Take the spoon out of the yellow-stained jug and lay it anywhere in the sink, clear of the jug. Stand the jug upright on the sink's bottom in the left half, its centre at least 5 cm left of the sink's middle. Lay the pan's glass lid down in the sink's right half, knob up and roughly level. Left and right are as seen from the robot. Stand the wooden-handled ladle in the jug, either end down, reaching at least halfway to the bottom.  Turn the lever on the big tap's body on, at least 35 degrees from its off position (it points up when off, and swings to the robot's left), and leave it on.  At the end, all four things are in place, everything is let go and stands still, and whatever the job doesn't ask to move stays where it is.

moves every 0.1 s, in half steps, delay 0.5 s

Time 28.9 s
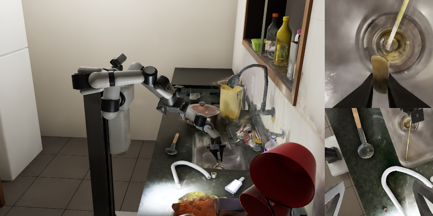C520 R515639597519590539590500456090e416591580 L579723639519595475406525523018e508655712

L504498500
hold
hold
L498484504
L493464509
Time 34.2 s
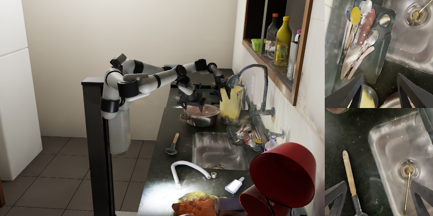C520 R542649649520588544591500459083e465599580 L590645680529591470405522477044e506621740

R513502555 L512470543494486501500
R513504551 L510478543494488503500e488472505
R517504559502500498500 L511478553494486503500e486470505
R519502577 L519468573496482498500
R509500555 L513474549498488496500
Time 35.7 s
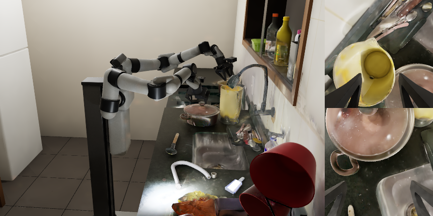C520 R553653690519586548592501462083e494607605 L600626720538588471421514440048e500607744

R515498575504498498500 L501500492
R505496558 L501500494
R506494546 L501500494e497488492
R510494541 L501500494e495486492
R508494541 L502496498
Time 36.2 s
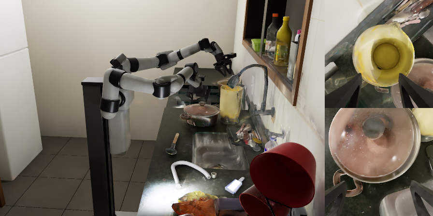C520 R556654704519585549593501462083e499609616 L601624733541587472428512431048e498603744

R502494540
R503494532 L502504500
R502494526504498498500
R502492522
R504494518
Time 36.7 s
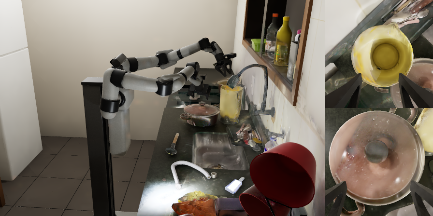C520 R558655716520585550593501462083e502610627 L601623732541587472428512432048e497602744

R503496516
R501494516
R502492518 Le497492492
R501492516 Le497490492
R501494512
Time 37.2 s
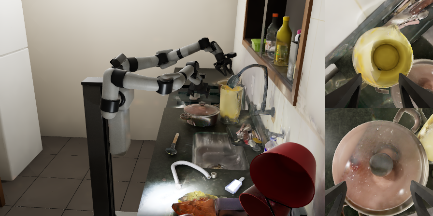C520 R559655721520584550593500463083e502610632 L601623732542586472428513432048e497601743

R501494508
R502494504
R502494504
R501494506
R500496504
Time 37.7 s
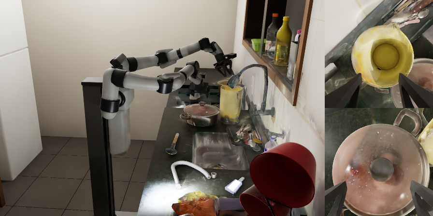C520 R559655723520584550593500463083e502610634 L601624732541587472427513432048e497600743

L500504500
L500506500
hold
hold
hold
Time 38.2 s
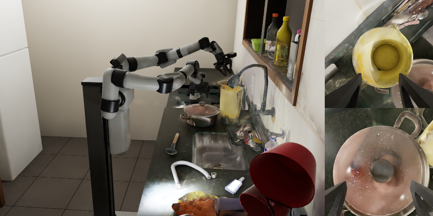C520 R559654724520584551593500463083e502610635 L601623732542586472427513432048e497600743

R507530507
R513558515
R505556510
R501568506
R505570510
R501574512
R497570508
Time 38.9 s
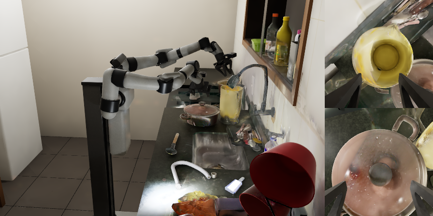C520 R561654726522582552593499463083e502610636 L601623732542587472428513432048e497600743

R496546502498498502460
R494530499498498502460
R493522495496498500460
R495522492496498500460
R497522490496500500462
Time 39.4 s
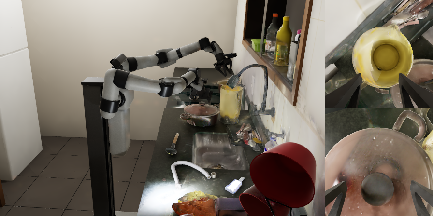C520 R564666729521582553593500463083e503616639 L601623732542587472428513432048e497600743

R497522492494500501462
R495522492494500503462
R491502493
R487484491
R475462490
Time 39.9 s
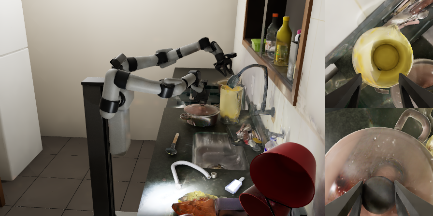C520 R564668730521582554593500463040e503617640 L601623732542587472428513432048e497600743

R467436495
R480446502
R503460508505500493490
R508482503504502496490
R508484501
R506484503
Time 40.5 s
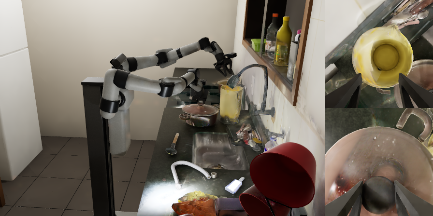C520 R560666728518585550593501464040e503616639 L601623732542587472428513432048e497600743

R506486503
R504486504
R502490502
R500496502
hold
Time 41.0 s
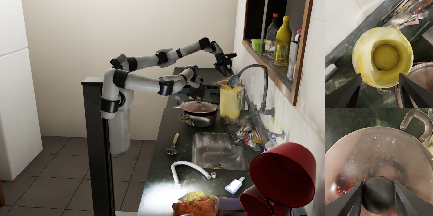C520 R558662728519584550593501464040e503614638 L601623732542587472428513432048e497600743

hold
hold
R510510503
R518520504
R516524505
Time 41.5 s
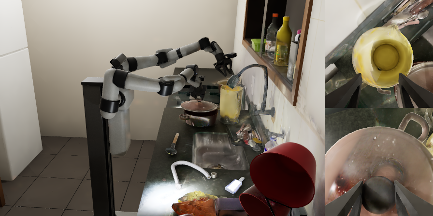C520 R559660728520584551593500463040e503613638 L601623732542587472428513432048e497600743

R506530503
R498532504
R494534505
R494532503
R492532501
R492534499
R492536497
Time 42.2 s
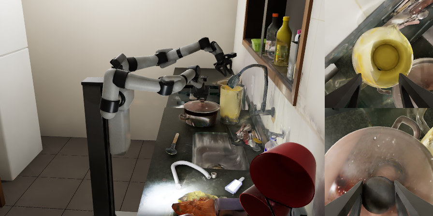C520 R563661729522582552592500462040e503614639 L601623732542587472428513432048e497600743

R494536497
R496530496
R496526496
R494524499
R494524499496498502524
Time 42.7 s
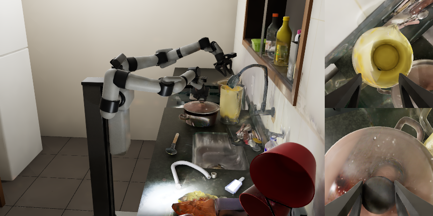C520 R563663730521582553593500463040e503615640 L601623732542587472428513432048e497600743

R492522499496496502524
R494516499498498500522
R493518495
R499514494
R498508496
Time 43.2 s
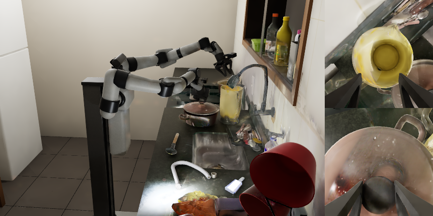C520 R563665730521582553593500463040e503616640 L601623732542587472428513432048e497600743

R500508496
R500506498
R500506498
hold
hold
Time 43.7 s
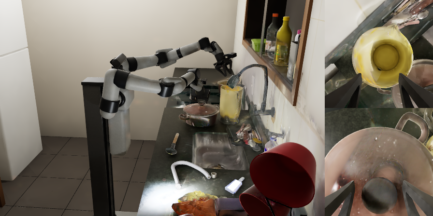C520 R563666730521583552593499464062e503616640 L601623732542587472428513432048e497600743

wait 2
R500508496
R499514492
R499520488498500502500
R499520488
R499512494500500502460
R500506500500500502460
R500500502502500500460
R498498504502500500461
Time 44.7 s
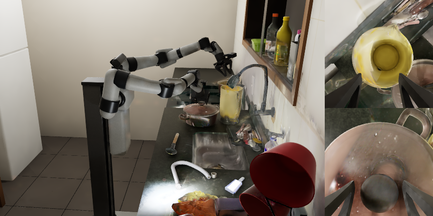C520 R562669729520583552593500464062e503617639 L601623732542587472428513432048e497600743

R500500502500500500461
R502500502500500500461
hold
hold
R498482502
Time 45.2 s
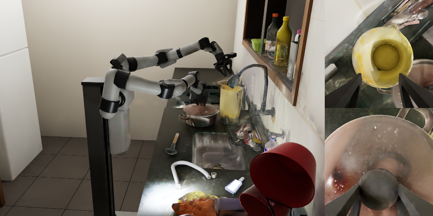C520 R562671727520584551593500464041e504617638 L601623732542587472428513432048e497600743

R498466502
R490442501
R485418507
R493430509506500495490
R505462506506500495490
R508486499
R508486499
R505486506
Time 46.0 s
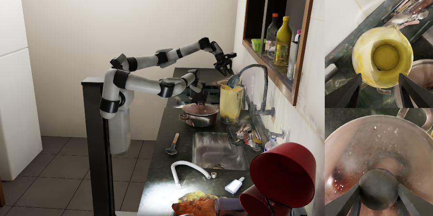C520 R560667726518585549593502464041e503616638 L601623732542587472428513432048e497600743

R505484508
R503486508
R502490504
R502496502
hold
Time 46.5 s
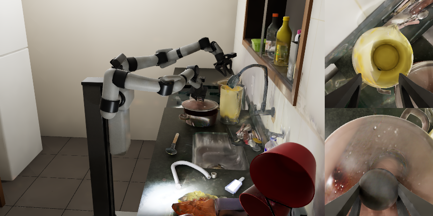C520 R559662726518585550593501464041e503613637 L601623732542587472428513432048e497600743

hold
hold
hold
hold
R486488477
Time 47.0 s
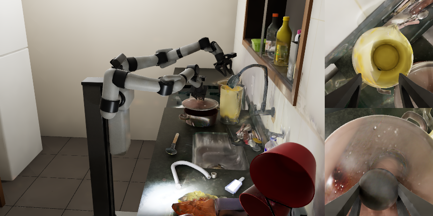C520 R560660727519584551593501464041e503613637 L601623732542587472428513432048e497600743

R472476454
R470470434
R489486445496504498490
R495490442496506498490
R488488437
R485488427
R505502419
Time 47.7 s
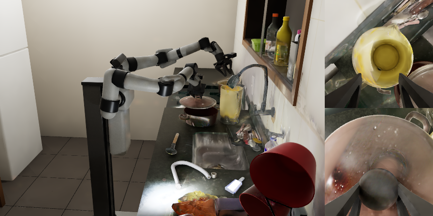C520 R555656723518583553594502465041e503612631 L601623732542587472428513432048e497600743

R513512419498506500490
R515516418498506502490
R511516445
R511518447
R511522441500502500490
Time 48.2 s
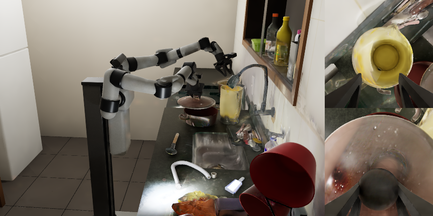C520 R552652709519583552593501464041e500610617 L602623732542587472427513432048e497600743

R513528423
R514530436496506502490
R509532439496504504490
R504534437496502504490
R511536419496504504490
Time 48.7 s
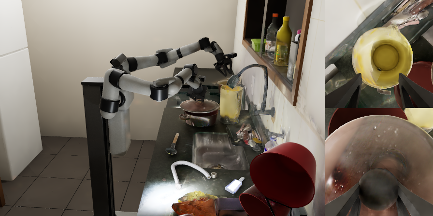C520 R555652694521583551592501461041e496610606 L602623732542587472427513432048e497600743

R508538437494506505490
R505536441496504504490
R502536438
R507540419496504504490
R506538435494506505490
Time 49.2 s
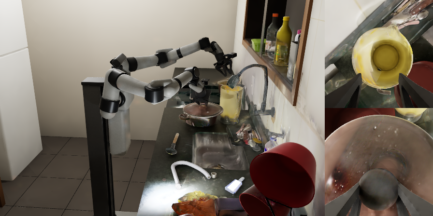C520 R559654679523583551591500459041e490609597 L602623732542587472427513432048e497600743

R505536441497504506490
R504534437497502506490
R507538419497504506490
R506538435496504504490e484516477
R505538439496504504490e486516479
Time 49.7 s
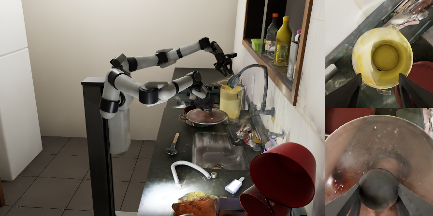C520 R563657664525583550590500456041e484609590 L602623732542587472427513432048e497600743

R506534433499504506490
R513522424
R512518439498506502490
R508524439498506502490
R508526435
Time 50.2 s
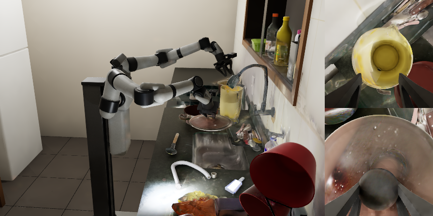C520 R565661650525584548589500454041e480609585 L602623731541587472427513433048e497600742

R509528427498504502490
R508526437496508504490
R505534445498504504490
R507542445500502502490
R507548443
